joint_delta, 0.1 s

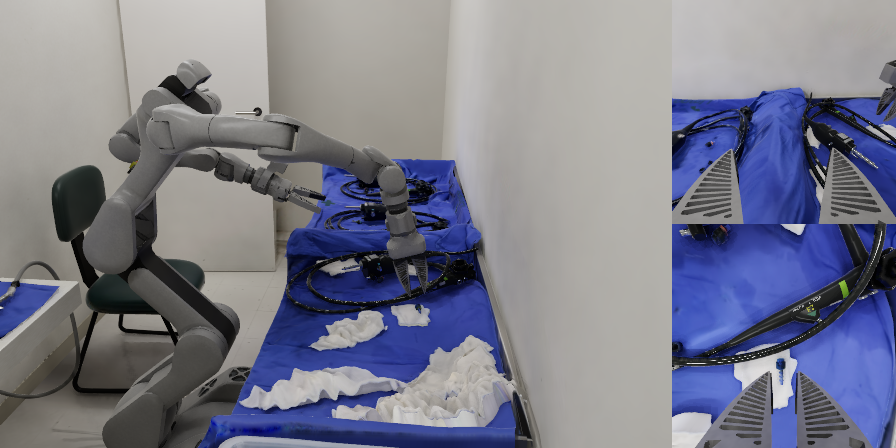R joints 46 -25 -118 -76 30 -36 47, 654 -135 73, 24 3 -97, 96 11 24, 31. L joints 127 -3 -9 -163 -6 17 -6, 342 260 182, 93 -1 -36, -1 -100 0, 119. Camera 577 -1711 835, -9 94 -34, 100 9 0

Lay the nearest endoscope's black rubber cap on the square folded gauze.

R503500501500501499504505
